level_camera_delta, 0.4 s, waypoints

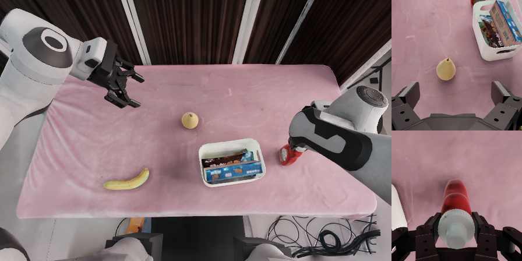R 370 730 246, -6 100 -3, 100 6 -4, 37. L -185 556 372, 64 76 -2, -3 0 -100, 85. Camera 874, -1 92 39, 100 1 0

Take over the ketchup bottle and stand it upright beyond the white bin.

R500502502500500500471 L500499499500501500500
